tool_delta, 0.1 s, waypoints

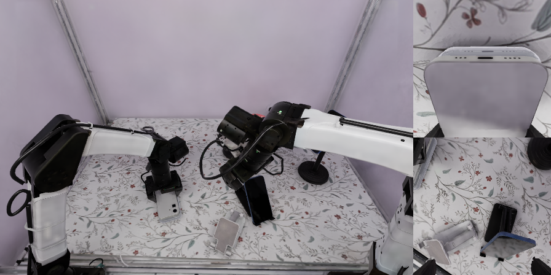R 86 466 396, -16 93 35, 77 -10 62, 93. L -154 640 440, -1 100 -2, 96 2 29, 71. Camera 668, -1 64 77, 100 2 0

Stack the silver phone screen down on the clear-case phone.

R465559528502464539501 L502501501499501500485
